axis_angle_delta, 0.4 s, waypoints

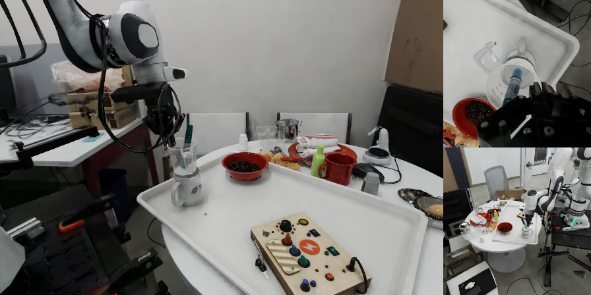R 408 174 188, 5 -8 -100, -50 86 -9, 4. Camera 136 -378 417, 59 71 -39, 75 -66 -6

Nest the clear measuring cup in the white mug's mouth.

position: 0.3 0.1 -2.1; rotation: -0.29 0.22 -0.93 0.2; gripper: 0.0
